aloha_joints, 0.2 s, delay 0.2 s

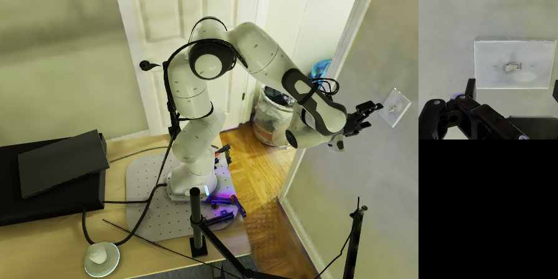R joints -41 -11 29 -144 152 130 -64, 626 -62 323, 99 14 0, 1 -1 100, 84. Camera -94 -653 1073, 12 62 -78, 98 -19 0
[-0.712, -0.189, 0.505, -2.514, 2.652, 2.265, -1.122, 1.00]

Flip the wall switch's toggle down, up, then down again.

done
